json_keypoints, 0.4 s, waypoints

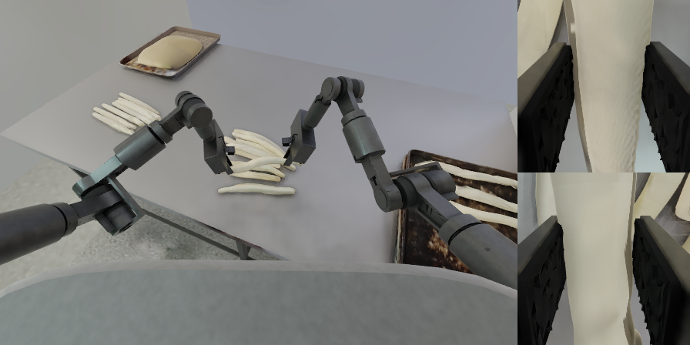R 601 -94 154, 1 28 -96, 100 -4 0, 25. L 574 126 137, 5 -24 -97, -98 -18 0, 26. Base. Camera 63 -2 808, 59 2 -81, 1 -100 -1
{"right": {"points": [599.6, -126.8, 269.8, 578.5, -92.8, 154.4, 623.3, -94.7, 154.4]}, "left": {"points": [568.7, 154.5, 253.5, 552.0, 122.1, 137.0, 596.9, 130.4, 137.2]}, "base": [0.0, 0.0, 0.000]}

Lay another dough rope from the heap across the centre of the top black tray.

{"right": {"points": [599.6, -126.8, 269.7, 579.8, -92.9, 154.4, 621.9, -94.7, 154.4]}, "left": {"points": [568.6, 154.7, 253.5, 553.1, 122.2, 137.0, 595.8, 130.1, 137.2]}, "base": [-5.0, -17.6, -0.036]}
